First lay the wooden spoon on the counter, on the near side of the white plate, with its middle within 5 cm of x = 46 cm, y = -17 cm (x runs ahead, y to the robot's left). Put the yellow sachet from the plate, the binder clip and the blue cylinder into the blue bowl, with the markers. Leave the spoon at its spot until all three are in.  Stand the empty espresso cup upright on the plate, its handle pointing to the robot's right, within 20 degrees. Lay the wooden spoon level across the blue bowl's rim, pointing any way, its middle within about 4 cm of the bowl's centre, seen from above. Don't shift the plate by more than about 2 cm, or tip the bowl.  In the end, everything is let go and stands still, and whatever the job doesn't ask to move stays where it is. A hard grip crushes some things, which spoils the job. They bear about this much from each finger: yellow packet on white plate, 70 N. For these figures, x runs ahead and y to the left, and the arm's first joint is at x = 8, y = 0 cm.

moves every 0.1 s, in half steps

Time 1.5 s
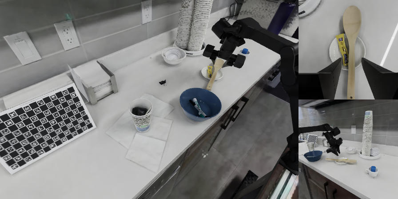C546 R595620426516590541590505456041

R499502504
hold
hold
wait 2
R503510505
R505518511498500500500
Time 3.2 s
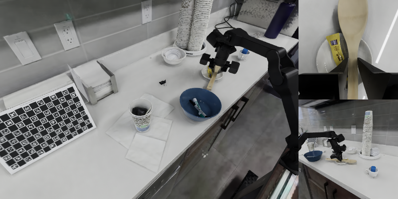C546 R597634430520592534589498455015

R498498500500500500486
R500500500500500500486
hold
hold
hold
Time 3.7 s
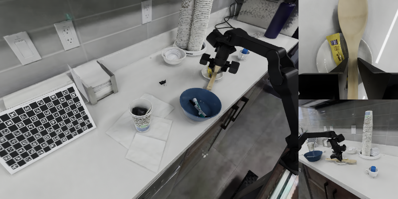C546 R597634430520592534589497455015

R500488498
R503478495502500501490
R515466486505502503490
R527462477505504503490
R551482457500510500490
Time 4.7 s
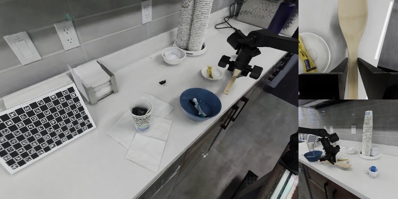C546 R616629413524592531583497444015

R512502489
R505500497
hold
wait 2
R500510500
R498520500
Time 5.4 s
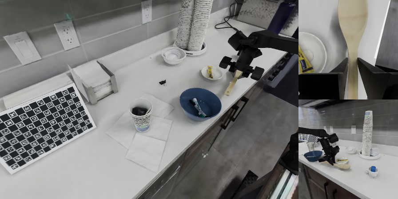C546 R617630412525592530582497443015

R498536500
R500544502
R500538502
R500528500
R500512500500500500526
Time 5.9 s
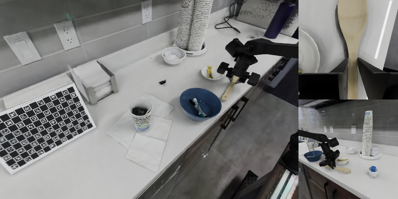C546 R617638412524592530582497443016

R500504500500500500526
R500498500502500500523
hold
hold
hold
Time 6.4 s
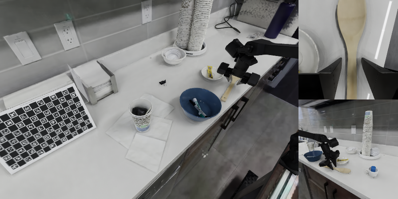C546 R617638412525592531582497443039

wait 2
R500484500
R502468500
R491436506500494502500
R483418508500490500500
R446436533504470499500
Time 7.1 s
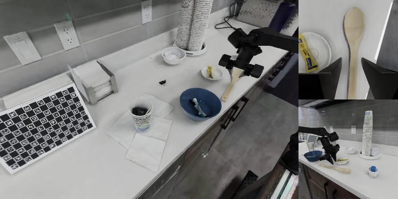C546 R614625415523592532585497448039

R416466555506454499500
R399486567508446498500
R397490570510446498500
R426494551507462496500
R450496530505474497500
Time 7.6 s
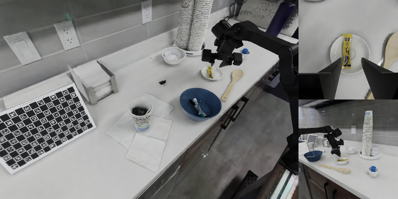C546 R593623430508590544599498486039

R480498513502490500500
R493500506
hold
hold
hold
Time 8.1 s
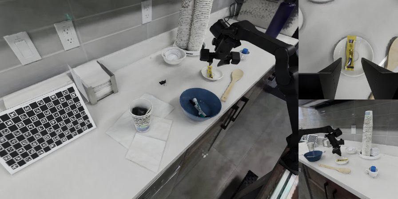C546 R591623432507589544599498488039

hold
R500518508
R500534516500502498500
R499552521497502497500
R497560523495502497500
R499552515
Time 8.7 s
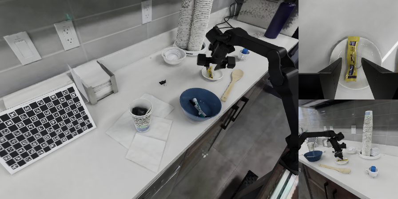C546 R591633435509590542599496487039

R500538508496500499500
R499518502498500500461
R498504500500500500461
R500500498500500500476
R500498500500500500487
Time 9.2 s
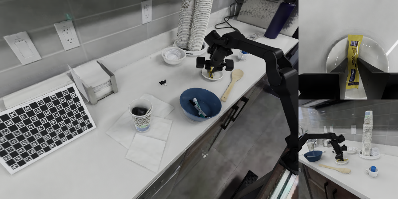C546 R591637436509591541599496487014

R500500500500500500487
R500498500500500500487
hold
hold
hold
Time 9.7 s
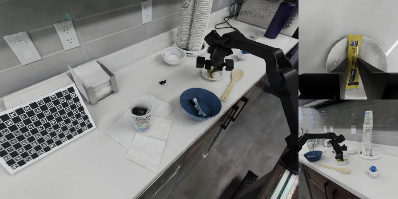C546 R591637436509591541599496487014

hold
R497486495
R493474487502500501490
R483442465507500503490
R475422446507498504490
R455430416505496505490
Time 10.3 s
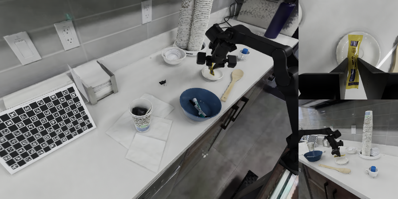C546 R587625428507589545599498488014

R443452392501494504490
R434476380496492501490
R432488378496488499490
R432494378495486497490
R432492377498486499490
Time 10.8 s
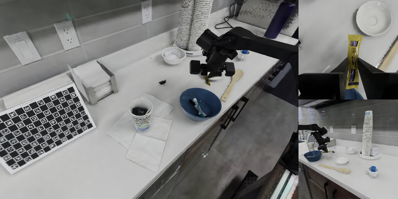C546 R570619398503590543600497498014

R432492377498486499490
R432494377498484499490
R438492387498484499490
R444492396500484498490
R460494427500490498490
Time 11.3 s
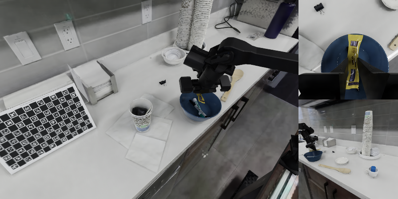C546 R554617370499591542599496511014

R475496455500494498490
R490498482
R497500495
hold
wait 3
R500514498
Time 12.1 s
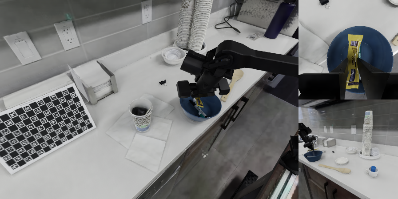C546 R552617367499591542599495513014

R500528498
R500552500
R499568502
R499558502
R498540500
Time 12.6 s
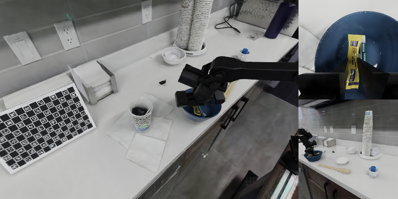C546 R552630366500591542599495513014

R500516500500500502514
R500504500500500502514
R500498500500500500513
hold
hold
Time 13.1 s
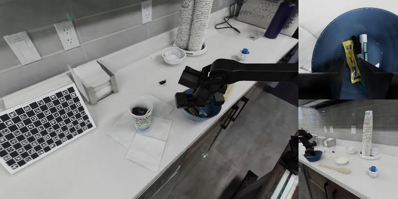C546 R552631366499591542599495513026

hold
hold
R502484500
R502468500
R497438505500498502500
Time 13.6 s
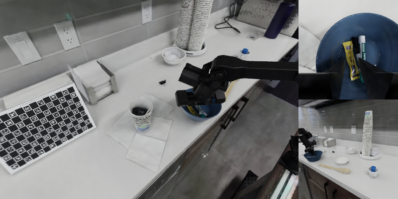C546 R552626367499591542599495513026

R496420511
R477442540506490507508
R460472567509482510508
R441502598515472511514
R431512615521466511509
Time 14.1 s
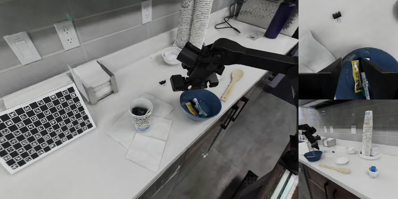C546 R543618382486587547596501527043

R424516623527464510515
R424514623529462510509
R432514613530466507513
R439512605532468505506
R457508572523478503507
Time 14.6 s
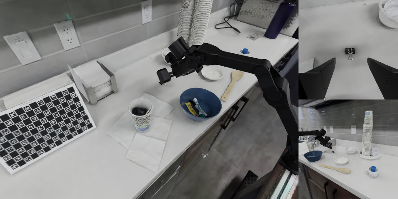C546 R526623411465573559584497554064

R472506546515486503500
R486502520507494503500
R496500507
hold
R500500500
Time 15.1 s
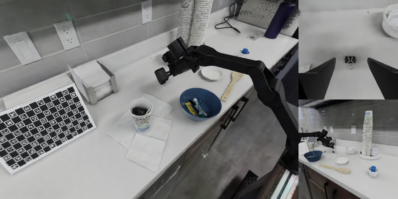C546 R523624415461570560581496558065

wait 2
R495510505
R490524511
R488540517
R486550520
R489546515
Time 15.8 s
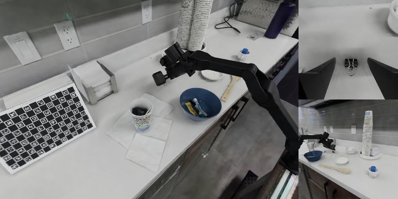C546 R520632418461569561582496558065

R494538508500500498500
R497530503499500496500
R499526502
R498516500498500499460
R500504500498500500460
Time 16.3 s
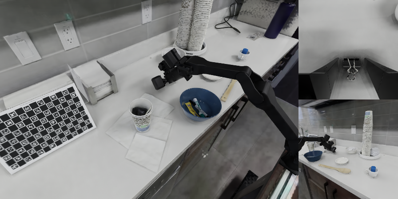C546 R520638419462571560582495557040

R500500500500498500460
R500502498500498500471
R498502499500500500474
R500500500500500500474
R504490493500500500474
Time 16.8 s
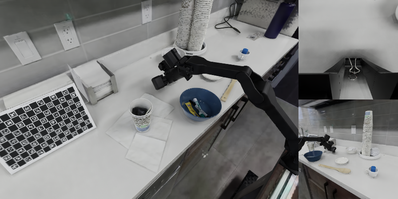C546 R520638419462571560581495558026

R509480486
R522450470
R531426456
R544416434496492491490
R554420415492484483490
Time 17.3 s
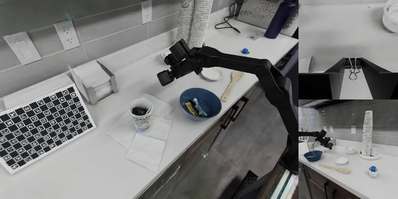C546 R527623408463573557579493560026

R560442397486472475490
R561464387480462468490
R564486380474454461490
R563494378472450459490
R558498388471452466490
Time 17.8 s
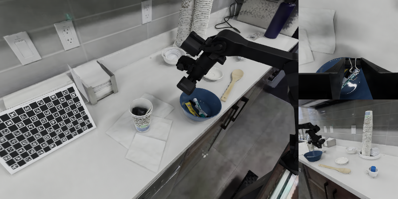C546 R541615380472592528550489586026

R550500400473456472490
R535500430481470482490
R522498456487482489490
R508498482495492495490
R503498495
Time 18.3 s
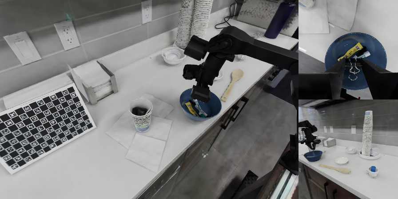C546 R547615367480597510531497595026

hold
hold
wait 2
R500514502
R500532502
R498562500
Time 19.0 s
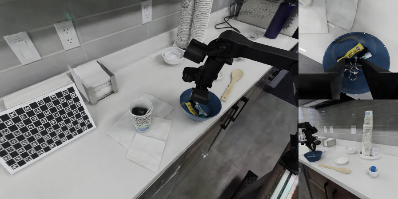C546 R547619367479597510531496595026

R499580502
R498570500
R498548500
R500518500500500502517
R500506500500500500517
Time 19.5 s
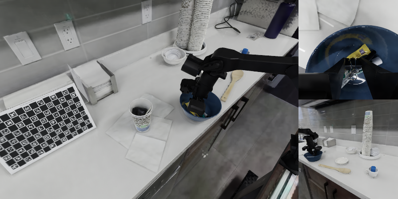C546 R547631367479597510531496595035

R500500500500500500516
hold
hold
hold
hold
R500486500
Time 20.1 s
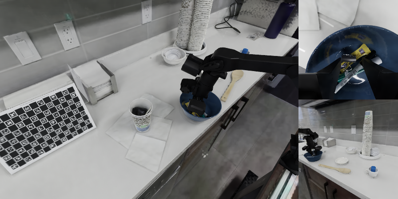C546 R547631367479597510531496595042

R500470500
R504442501
R509422504500502502500
R531434528503512505500
R551456550506522509500
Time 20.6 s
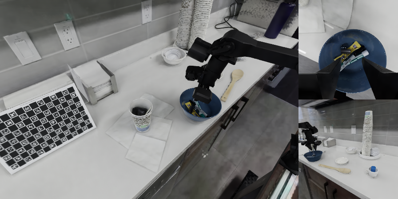C546 R551617371477597513535496593042

R573484575509532512500
R586492586512538516500
R595500595514542515500
R595498597514542515500
R595498595514542515505
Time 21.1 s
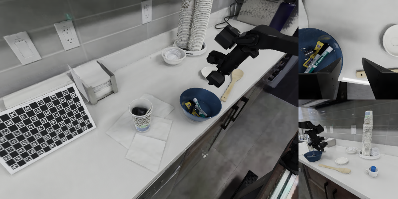C546 R575615393473591532565493576043

R597498596516542515505
R597498596518540514500
R595496595517538512500
R597496596519538510500
R597496596519538510500
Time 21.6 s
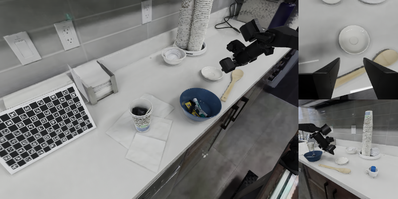C546 R600614417479581554588492548047

R596496594519534510500
R597496596519534510500
R599498596520532508505
R599496596520530508505
R599492596522528505500
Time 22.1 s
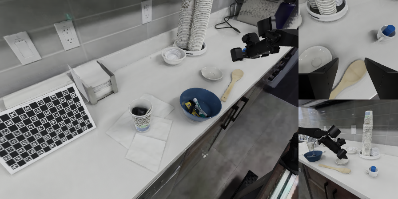C546 R625613440491569571598492520053

R599494596522528505500
R596494594522526505500
R596494594522524505500
R585494582519520504500
R575496573515516503500
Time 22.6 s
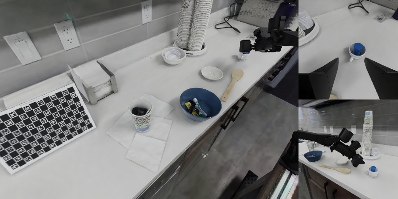C546 R649613462505556583600494498052

R552496553511512502500
R538496538508508500500
R519498518504504501500
R505502505
hold
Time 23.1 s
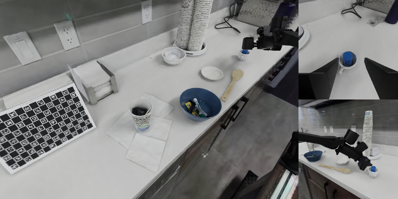C546 R656613468509552585600495493052

hold
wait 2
R498506511
R498512519
R496526536
R495538548
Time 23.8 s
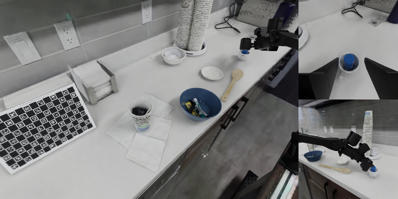C546 R655616473509552585600495493052

R496538542
R496536528
R497530515
R500524510
R501514504502500500460
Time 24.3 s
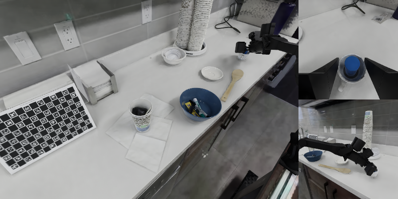C546 R654624478509552585600495493044

R500506502500500500460
R500502500500500500464
R500498500500500500477
R500502500500500500477
R500500502500500500477
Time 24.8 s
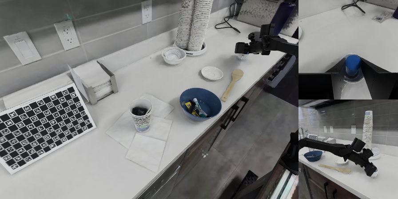C546 R654625478509552585600495493024

hold
hold
hold
R500488498
R500474498
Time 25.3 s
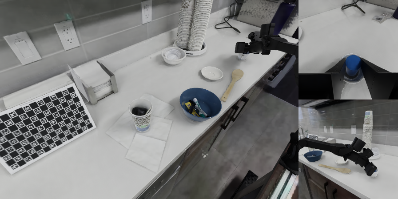C546 R654623478509552585600495493024

R500442498504500499490
R500418498
R493418487502500501490
R486432477499500504490
R460468452492498510490
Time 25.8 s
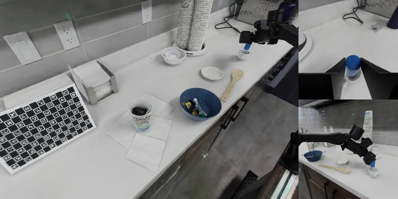C546 R652607475508552585600497493024

R438490428485496514490
R419504410479496515490
R413510402476496518490
R412508398475494516490
R409506396475494516490
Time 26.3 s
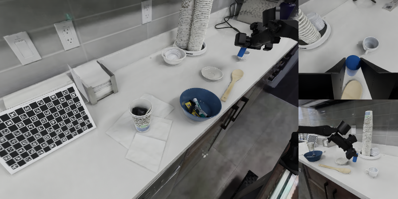C546 R632607452498567574600509495024

R413508395473494515490
R411506396472492513490
R409508394472492511490
R411506396473492508490
R411506396473490506490
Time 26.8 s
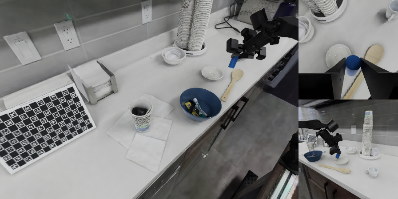C546 R610608426487582556599517498024

R413504395472490505490
R413504395472488503490
R411504394471486501490
R413504393473486498490
R413504393474484496490
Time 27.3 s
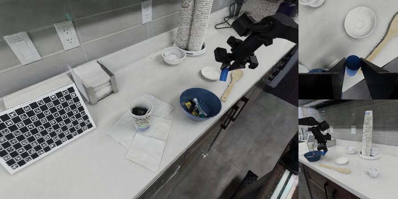C546 R588609400482593534598517505024

R413504395474484494490
R413504395475484491490
R424504407479486491490
R433504419484488492490
R454500443488490493490
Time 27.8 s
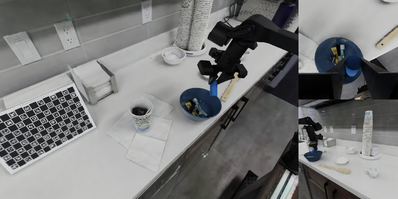C546 R569610377487598515598511514024

R466500459490492494490
R483500479495496497490
R494500493
hold
hold
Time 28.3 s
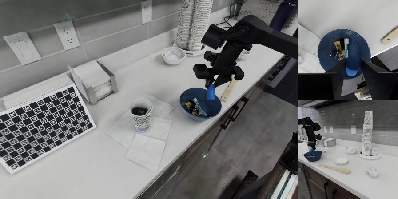C546 R565610373488599511598510516024

hold
hold
R500516500497500497490
R500534500494500493490
R500564502489500486490
R500586502483500481490
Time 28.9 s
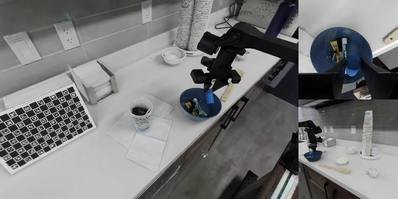C546 R566619373495600506599504516024

R500574502489500486490
R498550500494500493490
R498520500500500498520
R500506500500500500520
R500500500500500500519
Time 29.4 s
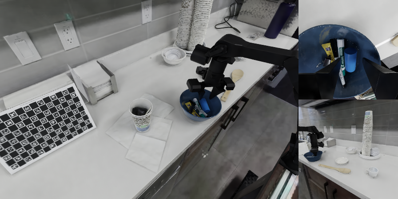C546 R566628373499600502599500516043

hold
hold
hold
hold
R500484500502500501500
R500470500505500505500
